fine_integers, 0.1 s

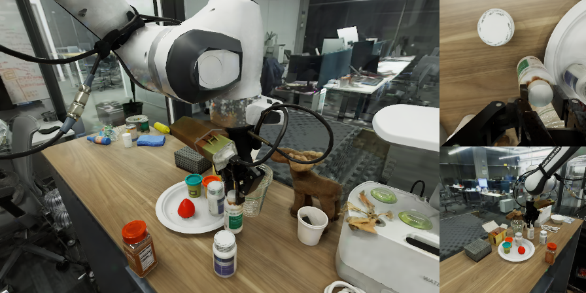R 599 -109 120, 2 0 -100, 18 98 0, 27. Camera 304 -346 423, 65 61 -45, 68 -74 -2
59890,-10916,11995,2746,31134,11,2670

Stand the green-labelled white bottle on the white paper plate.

59546,-6996,20211,5122,30972,11,33
